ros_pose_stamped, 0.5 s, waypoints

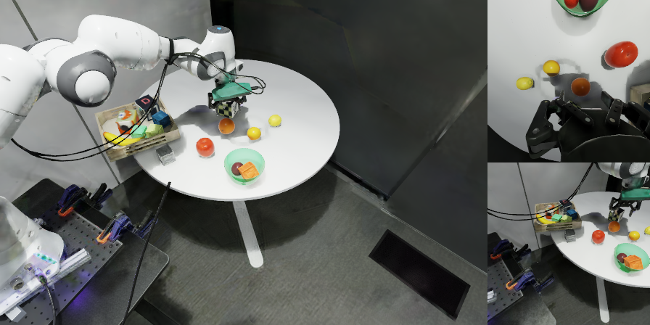R 771 -155 129, 6 -1 -100, -68 73 -5, 88. Camera 23 -665 853, 57 33 -75, 50 -86 0
pose: {position: {x: 0.7713, y: -0.1552, z: 0.1295}, orientation: {x: -0.367, y: 0.929, z: -0.017, w: 0.028}}
gripper: {position: 0.0884}

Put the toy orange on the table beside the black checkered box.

pose: {position: {x: 0.7592, y: -0.1531, z: 0.1318}, orientation: {x: -0.367, y: 0.930, z: -0.014, w: 0.021}}
gripper: {position: 0.0882}
